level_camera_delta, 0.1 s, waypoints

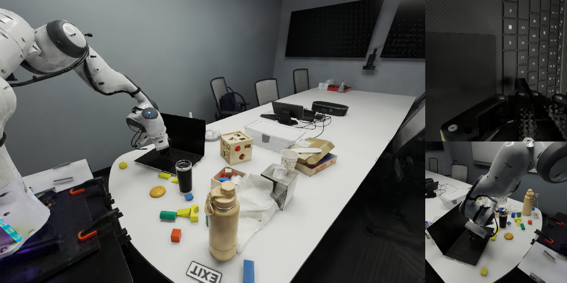R -276 543 941, 1 88 47, 42 -43 80, 0. Camera 585, -1 44 90, 100 1 0

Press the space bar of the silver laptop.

R497498500500498500501
